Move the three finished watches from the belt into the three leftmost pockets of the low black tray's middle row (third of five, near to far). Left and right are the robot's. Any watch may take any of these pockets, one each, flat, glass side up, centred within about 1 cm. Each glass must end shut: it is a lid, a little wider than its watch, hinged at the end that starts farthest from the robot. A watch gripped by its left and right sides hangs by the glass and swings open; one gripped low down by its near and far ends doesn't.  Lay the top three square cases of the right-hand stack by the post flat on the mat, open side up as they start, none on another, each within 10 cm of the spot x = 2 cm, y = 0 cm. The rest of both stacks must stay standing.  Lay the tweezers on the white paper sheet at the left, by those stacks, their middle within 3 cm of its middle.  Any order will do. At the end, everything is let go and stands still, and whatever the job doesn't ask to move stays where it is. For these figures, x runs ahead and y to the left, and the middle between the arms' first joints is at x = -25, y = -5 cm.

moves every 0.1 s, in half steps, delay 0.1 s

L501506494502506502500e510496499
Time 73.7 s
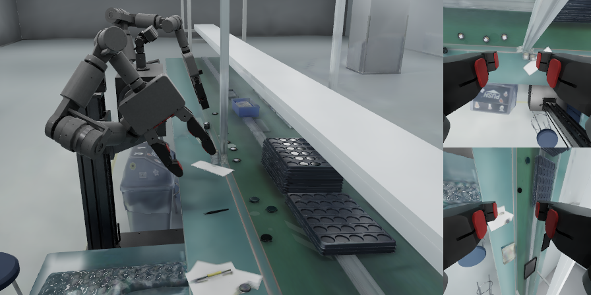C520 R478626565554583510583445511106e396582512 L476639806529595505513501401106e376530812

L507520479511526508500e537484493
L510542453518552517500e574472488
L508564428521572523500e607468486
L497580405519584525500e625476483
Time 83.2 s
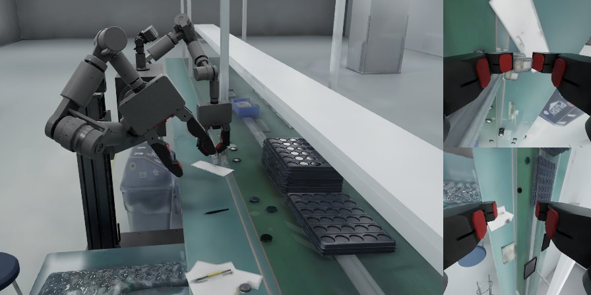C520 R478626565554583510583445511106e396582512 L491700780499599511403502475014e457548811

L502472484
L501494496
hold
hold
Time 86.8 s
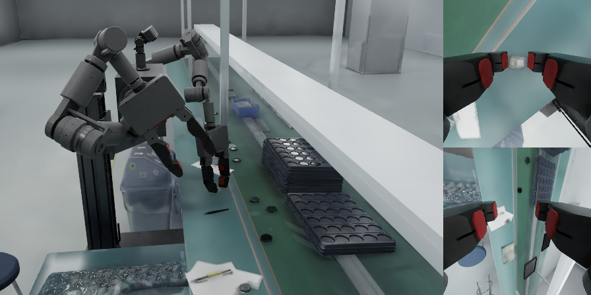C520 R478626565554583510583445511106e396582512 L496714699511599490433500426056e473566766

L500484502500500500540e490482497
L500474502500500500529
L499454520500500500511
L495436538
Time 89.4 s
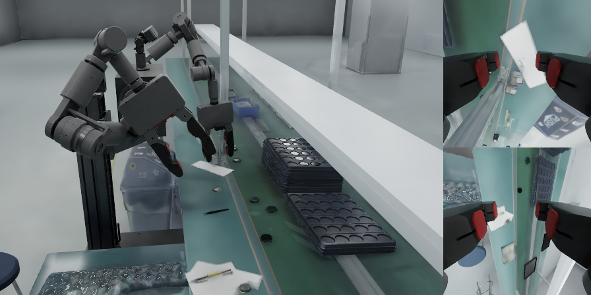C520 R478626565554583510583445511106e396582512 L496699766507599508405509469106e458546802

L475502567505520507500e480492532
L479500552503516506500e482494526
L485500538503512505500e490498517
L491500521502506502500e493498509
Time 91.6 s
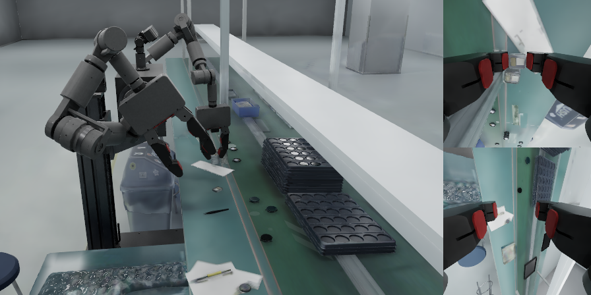C520 R478626565554583510583445511106e396582512 L490706781502599511402504482037e457546806

L498500500500500500483
L500498500500500500493
L500496500500500500493
L500486500500500500493
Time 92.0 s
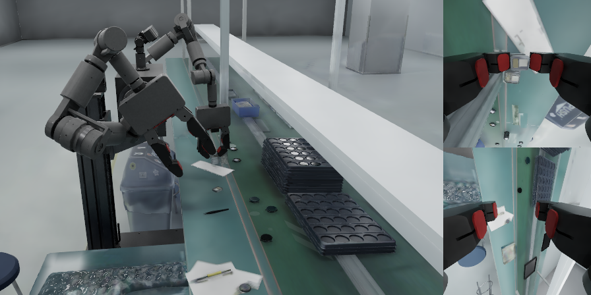C520 R478626565554583510583445511106e396582512 L491706781502599511402504482018e457546806

L500478498
L502464486
L504454474e482476481
L502472482e488482484
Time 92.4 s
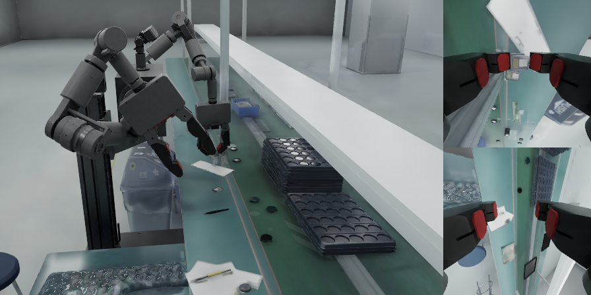C520 R478626565554583510583445511106e396582512 L491700779502599511402504482018e455544806

L501492494
hold
hold
hold
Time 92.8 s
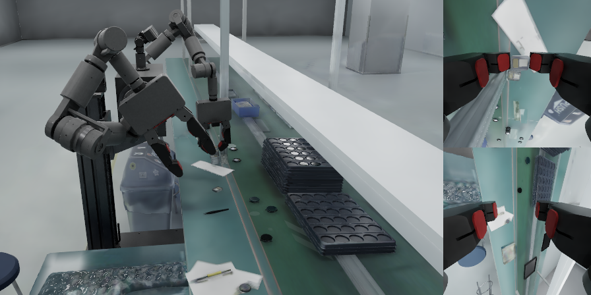C520 R478626565554583510583445511106e396582512 L492697778503599511402505482018e453541804

L500502498500498500493e503500496
L506504487500494498493e507504491
L510506471501490496493e515508482
L512510457499486496493e522512473
L514514443499482496493e527516465
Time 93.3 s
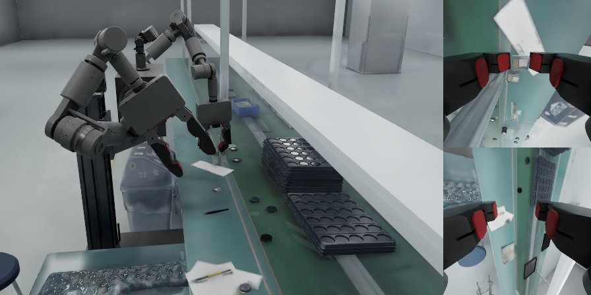C520 R478626565554583510583445511106e396582512 L493698774503599511403506476018e456543801

L513520431499480496493e532522456
L511522419497478495493e533524452
L505524408495474495493e533528450
L498526399492474497493e531530448
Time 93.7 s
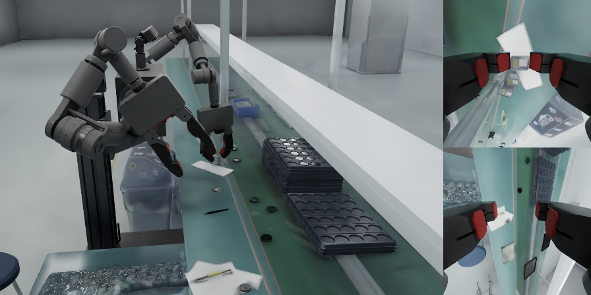C520 R478626565554583510583445511106e396582512 L496702758505599510409509460018e462547792

L491528392490474497493e530534446
L483528389490472499493e528536445
L475526390490474501493e524536445
L470522395490474501493e519534448
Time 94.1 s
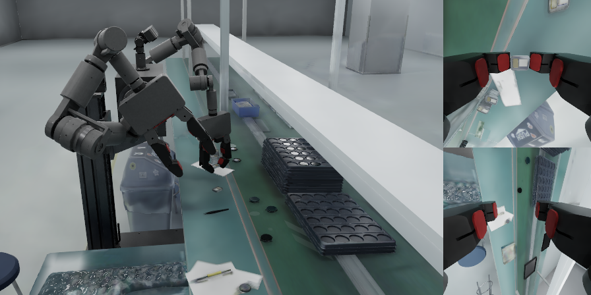C520 R478626565554583510583445511106e396582512 L493707735506600504419507442018e468554781

L467520403492476501493e516534454
L468516413492480503493e512530457
L469514429494484503493e509524467
L477510448495486503493e506518475
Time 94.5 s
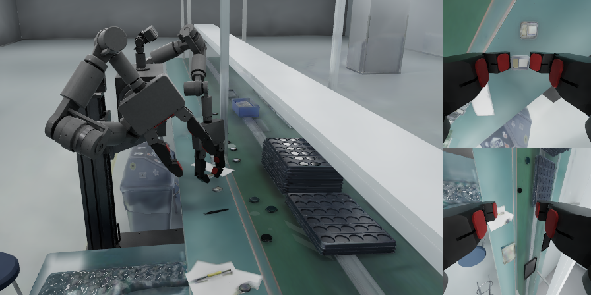C520 R478626565554583510583445511106e396582512 L487711715504600498430502429018e471560772

L486506472496492501493e502508486
L493502489e501502496
hold
hold
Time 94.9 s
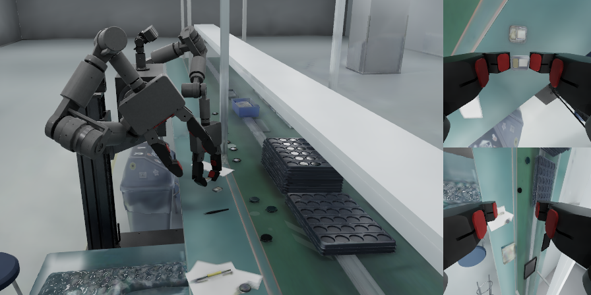C520 R478626565554583510583445511106e396582512 L484712709503600496433499426018e472562769

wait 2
L500506500
L500512500
L500514500
L500514500
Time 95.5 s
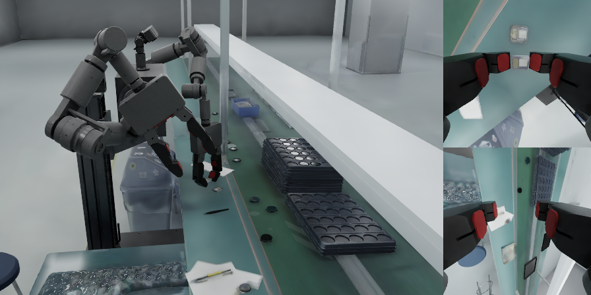C520 R478626565554583510583445511106e396582512 L484714710504600496433499425018e472563769

L500506500500500500540
L500496498500500500540
L500492498500500500540e493490493
L500494500500500500540e493488493
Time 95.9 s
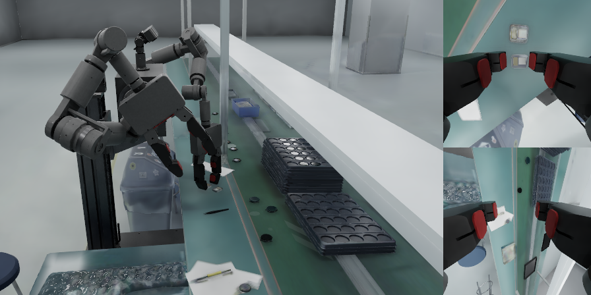C520 R478626565554583510583445511106e396582512 L484715709503600496433499425058e472563769

L500484502500500500540
L500474502500500500523
L497454520500500500509
L495436538
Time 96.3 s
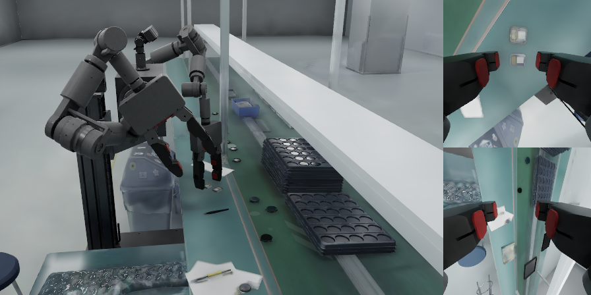C520 R478626565554583510583445511106e396582512 L484710710503600496433499426106e470560770

L499438554
L503446567
L502470541
L503492510
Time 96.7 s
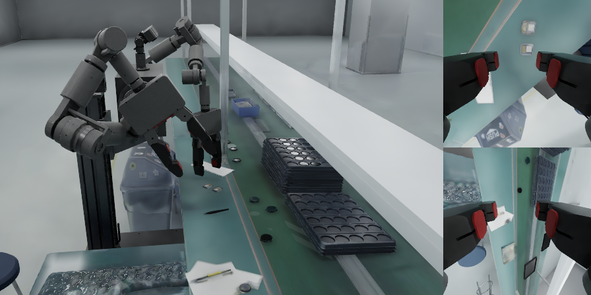C520 R478626565554583510583445511106e396582512 L484698721504600496433500426106e466552782

hold
hold
hold
L501500504e500500500
L506502515502506500500e499498506
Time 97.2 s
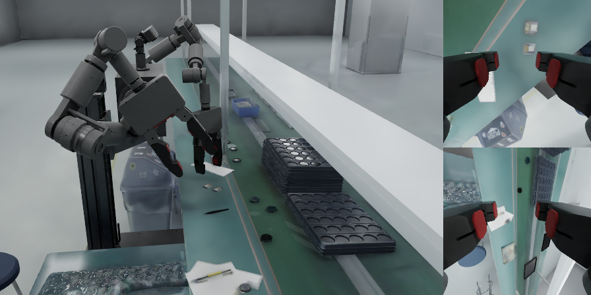C520 R478626565554583510583445511106e396582512 L485698722504600496433500426106e466551783

L514502530504512499500e496496512
L520502547505518497500e495494522
L524502560506522497500e492492529
L526502572508526499500e492492531
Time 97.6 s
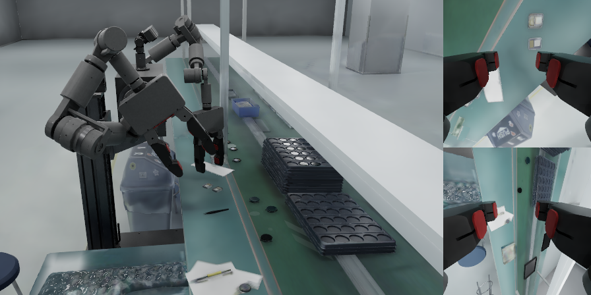C520 R478626565554583510583445511106e396582512 L486699729504600498426502433106e465550786

L525502580508528499500e489490537
L525504586508530499500e486490541
L520504588508532501500e484490540
L514502589508532501500e482490542
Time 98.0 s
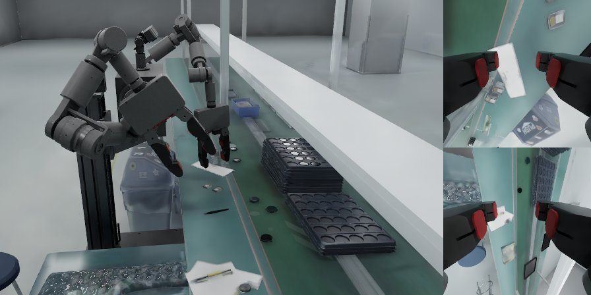C520 R478626565554583510583445511106e396582512 L492699747505600504412506452106e463548794

L508502588508532503500e482490542
L504504585505530505500e483492538
L501504579505528505500e481494536
L496504570506526503500e483496532
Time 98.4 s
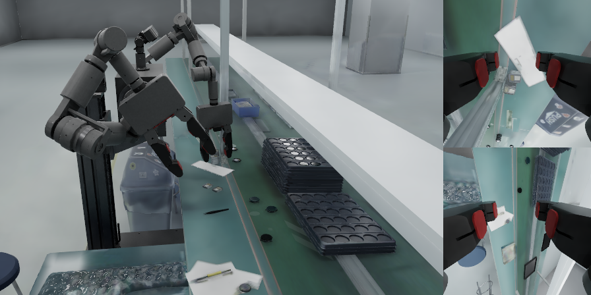C520 R478626565554583510583445511106e396582512 L494700766504600508403506475106e459547802

L494504562506522503500e484496528
L495502548503518505500e489498523
L495502536501512504500e490498517
L497502520500506500500e493498509
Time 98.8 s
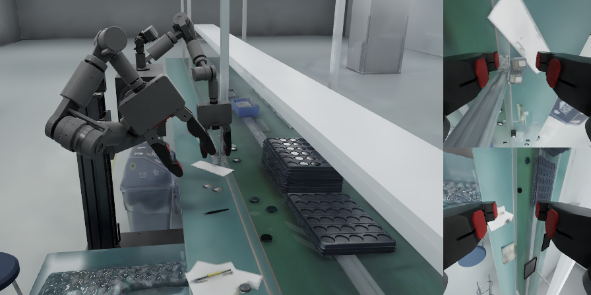C520 R478626565554583510583445511106e396582512 L492701778503599510401503491106e456546807

L499500506e497500504
hold
hold
hold
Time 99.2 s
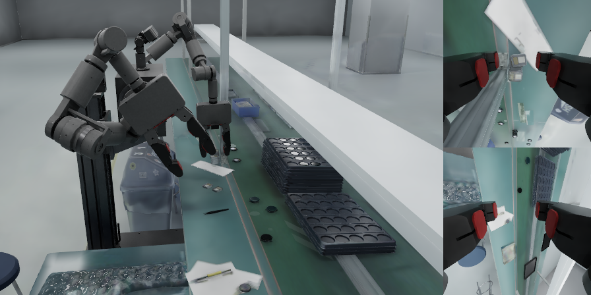C520 R478626565554583510583445511106e396582512 L491701780502599510400503492106e455546809

hold
L500508500
L500516502500498500500
L502518500500496500500
L500518502500494500500
L500516502
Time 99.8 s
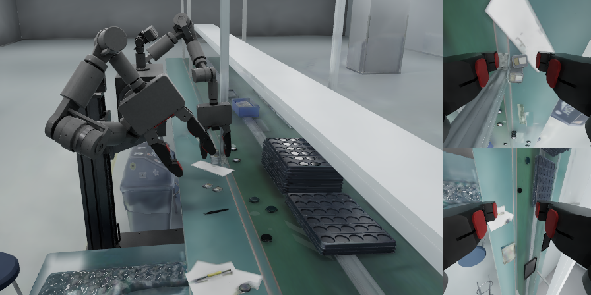C520 R478626565554583510583445511106e396582512 L492703780503599510401504490106e457547808

L500518500500496500500e508500483
L500516500e509498481
L502512500
L500506500502500500460
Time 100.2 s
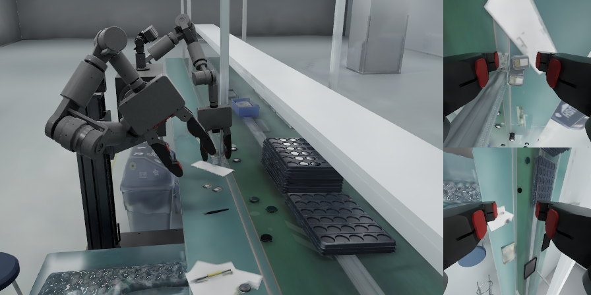C520 R478626565554583510583445511106e396582512 L493707780503599510401504488106e458547806

L500502500500500500460
L500500500500500500460
L500500500500500500460
L500500500500500500463
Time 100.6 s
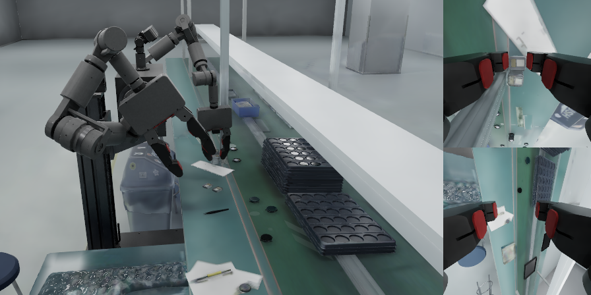C520 R478626565554583510583445511106e396582512 L493707780503599511401504487039e459547805

L500500500500500500483
L500498500500500500495e495490489
L500496500e496488487
L498486500
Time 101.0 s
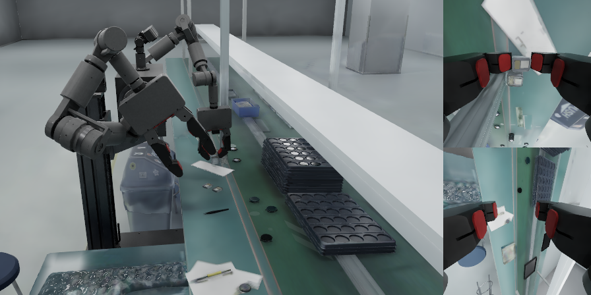C520 R478626565554583510583445511106e396582512 L492708780502599511401504487016e459547804

L500476498
L502464486
L504454474
L504472484
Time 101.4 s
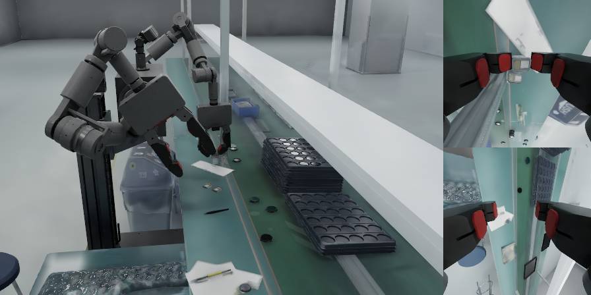C520 R478626565554583510583445511106e396582512 L492702778502599511401504488016e456544804

L501494494
hold
hold
hold
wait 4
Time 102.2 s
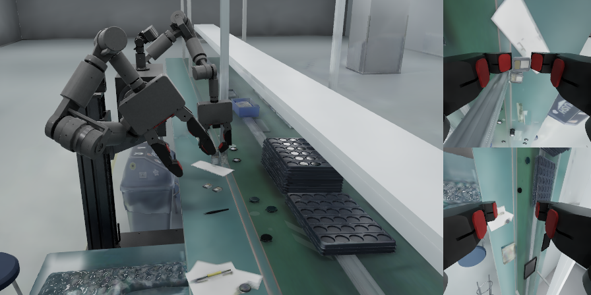C520 R478626565554583510583445511106e396582512 L493699777503599511401504487016e455543803

L500500498e501500496
L501502490500494498496e505502491
L501506476500490498496e512506486
L499510464500486500496e519510476
L496512453500482500496e522514469
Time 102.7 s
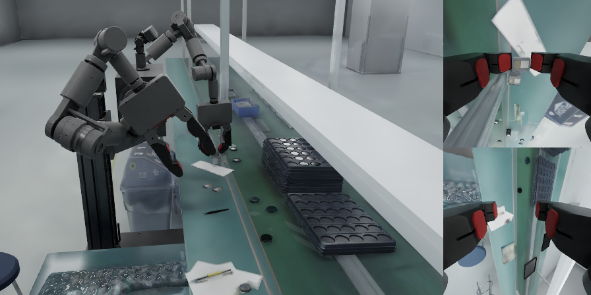C520 R478626565554583510583445511106e396582512 L493700773503599511402505482016e457543801

L496516443498480498496e525516465
L493518434498476498496e528520461
L486520425498474500496e528524455
L481522419498474500496e529526453
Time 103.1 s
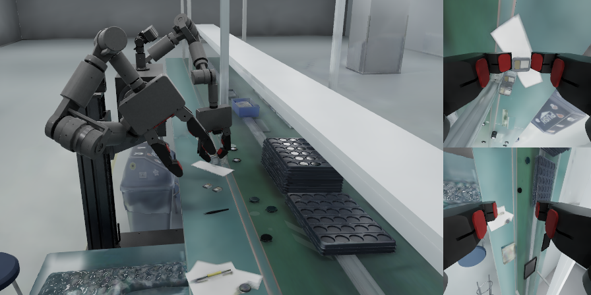C520 R478626565554583510583445511106e396582512 L492703760502599510407506465016e462547793

L475522416496472499496e527528453
L470522413496472499496e523528453
L466520413496472501496e521530450
L461518416495474503496e518530454
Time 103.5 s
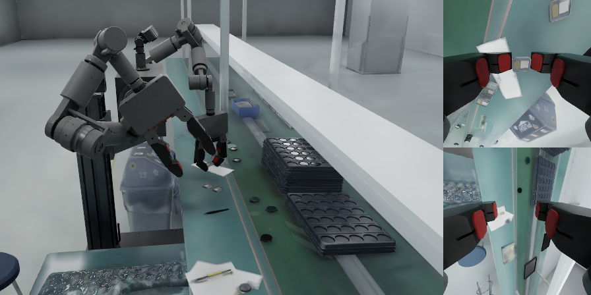C520 R478626565554583510583445511106e396582512 L486708742500600508416505445016e467553783

L460518422496474501496e516530458
L459516428496476501496e514528459
L462512436497480504496e509524465
L469508449497484504496e508520471
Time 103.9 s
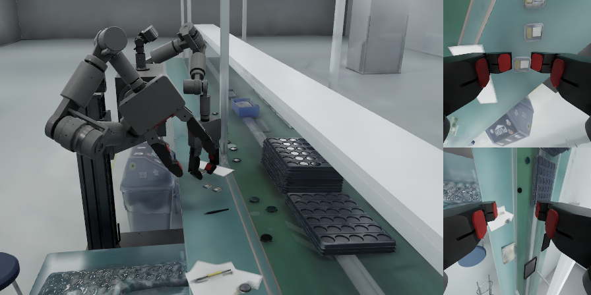C520 R478626565554583510583445511106e396582512 L478711726497600505428501431016e471559775

L475506462498488502496e505514480
L485504480500494502496e502508486
L493502493e501504494
hold
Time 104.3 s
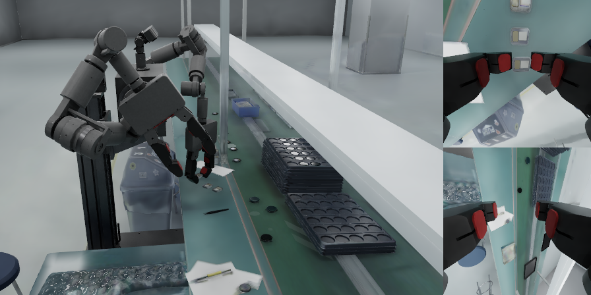C520 R478626565554583510583445511106e396582512 L474712719495600503433500425016e472561771

hold
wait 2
L500506498
L500512500
L500514500
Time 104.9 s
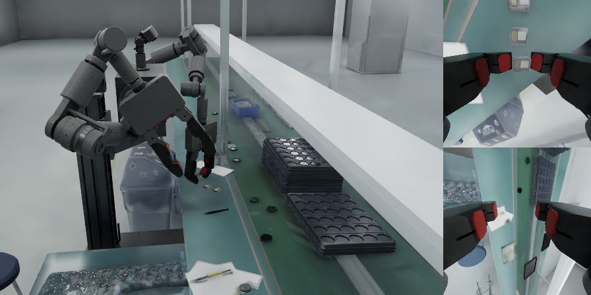C520 R478626565554583510583445511106e396582512 L474713719495600504433499426016e472562770

L500514500
L498506500500500500540
L500496500500500500540
L500492500500500500540e493486495
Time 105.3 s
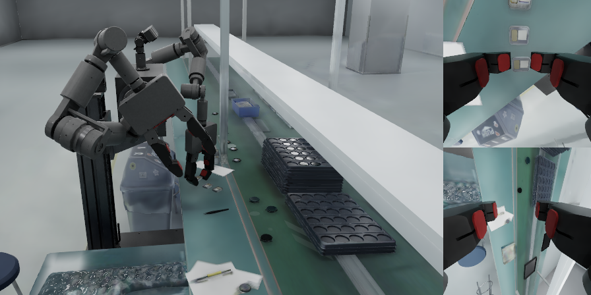C520 R478626565554583510583445511106e396582512 L474715719495600504433499426035e472563770

L500492500500500500540e493486495
L500484502500500500540
L500476502500500500529
L497454520500500500511
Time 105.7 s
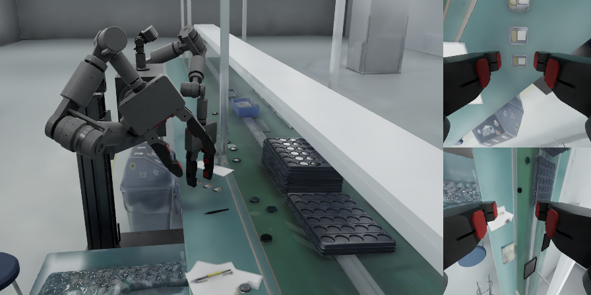C520 R478626565554583510583445511106e396582512 L473712719495600503433499426102e471560770

L495436538
L501438555
L503446567
L502470541
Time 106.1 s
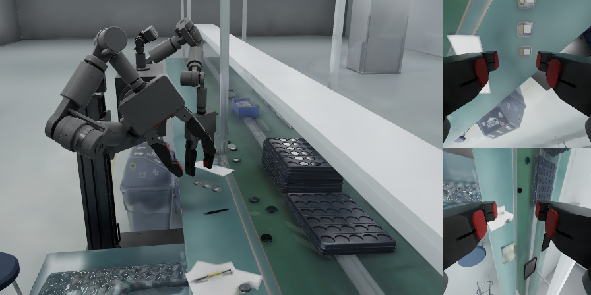C520 R478626565554583510583445511106e396582512 L473700728495600503433499426106e467553779

L501492510
hold
hold
hold
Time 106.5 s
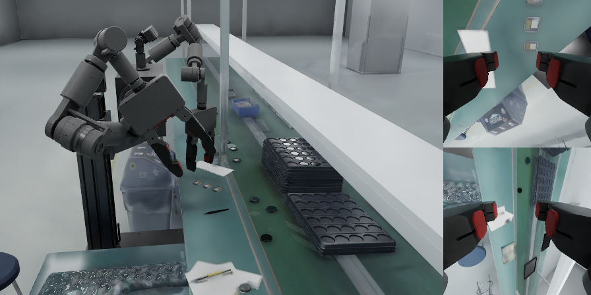C520 R478626565554583510583445511106e396582512 L473698732495600504433500426106e465549785

L504496515502500498500e494490503
L514484558506500497500e476470515
L523464612513500496500e452446530
L523444653517498496500e428430541
L509426669516494498500e403422547
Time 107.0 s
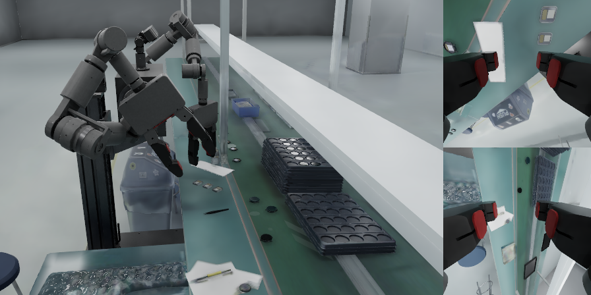C520 R478626565554583510583445511106e396582512 L476693748497599510433506426106e457542789

L489416666512492500500e380422552
L466414645502490498500e361430556
L451420610494490497500e349444556
L442434573486492498500e354466549
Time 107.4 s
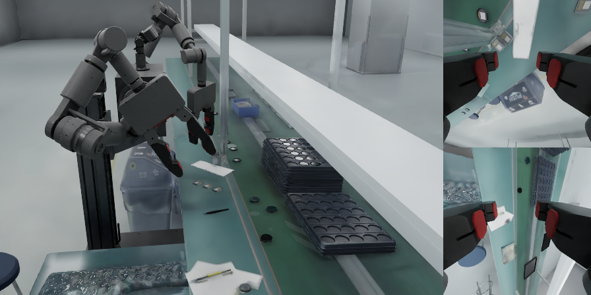C520 R478626565554583510583445511106e396582512 L472675782497599516437511423106e432527800

L443450537480494497500e365484542
L452464512480496495500e386496535
L464476495482498496500e414504525
L479486493488498498500e452504514
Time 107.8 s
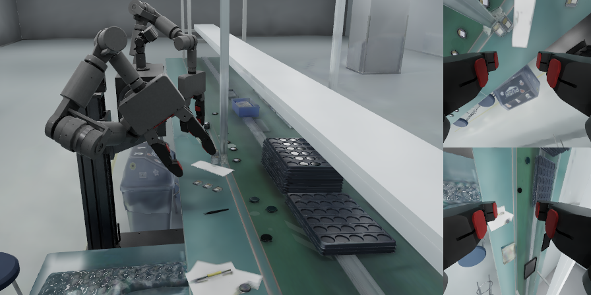C520 R478626565554583510583445511106e396582512 L461666789499600503439502420106e406523808

L492494497e483502506
hold
hold
hold
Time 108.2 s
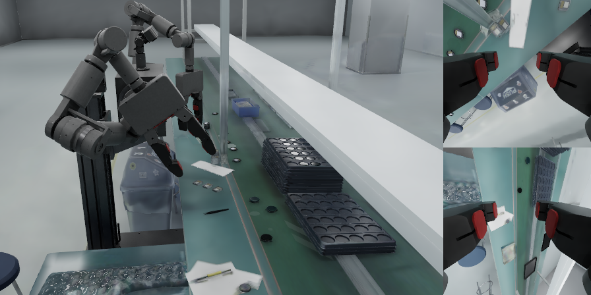C520 R478626565554583510583445511106e396582512 L459664788499600500440499420106e401524810

hold
R501498504502498500500e504500499
R507494519510494503500e513504494
R517488539521488507500e528506488
R527480552531484510500e541512481
R539474558539480513500e554518477
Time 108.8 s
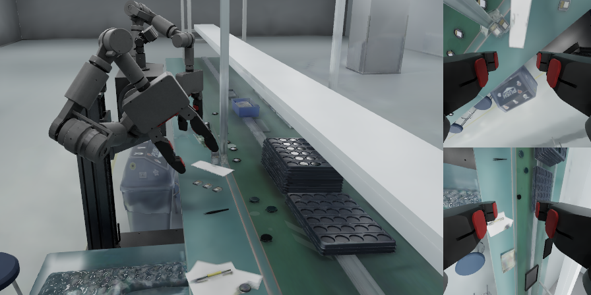C520 R481623570550583523584447510106e400583510 L459664788499600500440499420106e401524810

R553470558546480514500e562526476
R570472552552484515500e570536477
R587480540554486516500e575544480
R604496524554492516500e579550485
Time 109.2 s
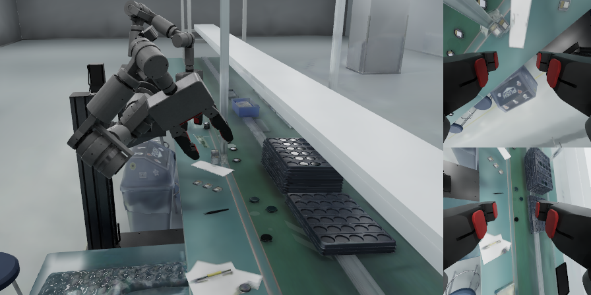C520 R493617582536573557588453504106e414589505 L459664788499600500440499420106e401524810

R618524510552498519500e580560489
R625560499550504521500e570560502
R624596491543510522500e580584507
R616632492535512523500e577582513
